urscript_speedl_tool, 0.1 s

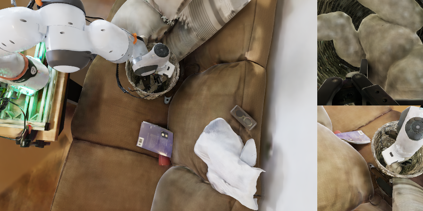R -31 1168 347, -14 99 -6, -36 0 93, 64. Camera 1406, 0 99 15, 100 0 0

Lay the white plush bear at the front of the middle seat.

speedl(in_tool([-0.002, 0.002, 0.003, 0.00, 0.00, 0.00]), a=5)
rq_move(184)
